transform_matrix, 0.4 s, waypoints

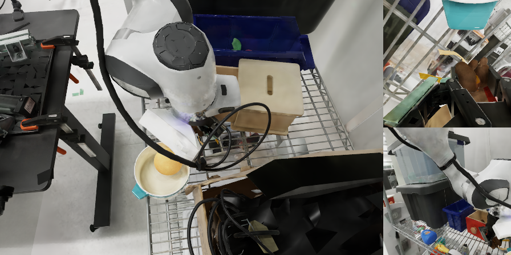R 700 -140 18, 11 15 -98, -72 70 3, 41. Camera 658 -428 584, 3 45 -89, 100 -6 0
matrix: -0.689 -0.716 0.114 0.700 -0.699 0.698 0.155 -0.140 -0.190 0.027 -0.981 0.018; gripper: 0.041

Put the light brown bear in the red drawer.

matrix: -0.782 -0.614 0.109 0.687 -0.599 0.788 0.139 -0.148 -0.171 0.044 -0.984 0.077; gripper: 0.001
